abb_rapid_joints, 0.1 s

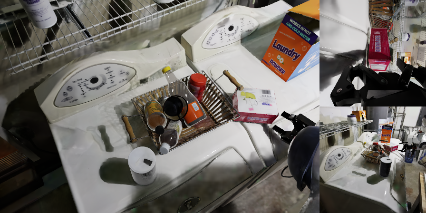R joints -29 37 -43 -122 101 74 -57, 439 -388 56, 91 40 -8, 8 3 100, 83. Camera 197 179 773, 53 -20 -83, -36 -93 0
MoveAbsJ [-28.7,37.1,-42.7,-121.7,101.4,73.9,-57.2], vmax, fine, tool0;
g_MoveTo 83.2;

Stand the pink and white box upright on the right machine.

MoveAbsJ [-28.7,37.6,-42.9,-121.4,101.3,73.6,-57.2], vmax, fine, tool0;
g_MoveTo 83.7;
